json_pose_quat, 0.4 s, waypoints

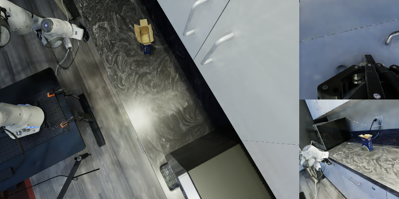R 531 396 -90, 46 26 -85, 8 94 33, 0. Camera 577 -409 897, 10 18 -98, 88 -48 0
{"arm": {"position": [0.531, 0.396, -0.090], "rotation": [0.225, 0.076, 0.959, 0.154], "gripper": 0.000}}

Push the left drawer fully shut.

{"arm": {"position": [0.555, 0.388, -0.105], "rotation": [0.237, 0.062, 0.959, 0.143]}}
